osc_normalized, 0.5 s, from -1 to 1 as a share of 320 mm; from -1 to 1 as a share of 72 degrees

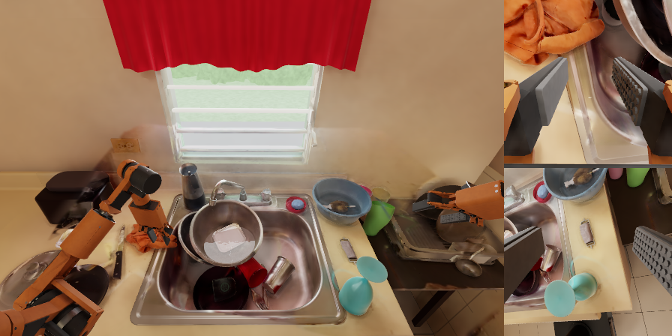R 477 -451 308, 54 20 -81, -18 -92 -35, 73. L 567 307 88, 12 1 -99, -19 -98 -3, 41. Base. Camera 49 -1 761, 81 0 -59, 0 -100 0

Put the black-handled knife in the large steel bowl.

[0.000, 0.000, 0.000, 0.000, 0.000, 0.000, -1.00, -0.115, 0.450, -0.027, -0.033, 0.084, 0.421, -0.16, 0.000, 0.000, 0.001]
